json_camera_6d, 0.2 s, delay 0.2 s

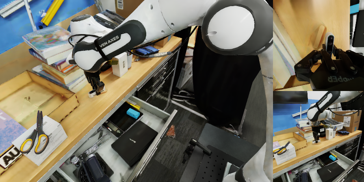R -192 0 790, -1 71 70, 66 53 -53, 21. Camera 935, 0 -72 -69
{"arm": {"position": [-0.192, 0.000, 0.790], "rotation": [0.749, -0.459, 0.477, 0.662, 0.531, -0.528], "gripper": 0.021}}

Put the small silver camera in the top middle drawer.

{"arm": {"position": [-0.123, 0.016, 0.750], "rotation": [0.987, -0.107, 0.116, 0.158, 0.681, -0.715], "gripper": 0.000}}
